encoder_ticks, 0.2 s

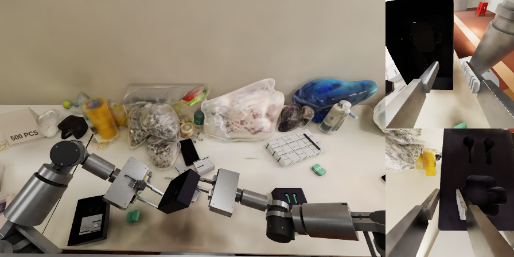R joints 131 -80 -17 62 53 38 -4, 389 8 206, 31 95 0, -95 31 0, 24. L joints -103 -89 118 -100 -62 91 66, 320 132 223, -26 -80 -54, -95 31 0, 36. Torso joints 25. Base. Camera 81 -3 828, 68 2 -74, 1 -100 -2
3536,1132,1860,2753,2657,2485,2008,24,879,1034,3394,911,1339,3088,2804,36,25,0,0,2048

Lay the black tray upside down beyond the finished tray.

3536,1132,1860,2753,2657,2485,2008,0,875,1008,3417,964,1347,3074,2805,34,25,0,0,2048
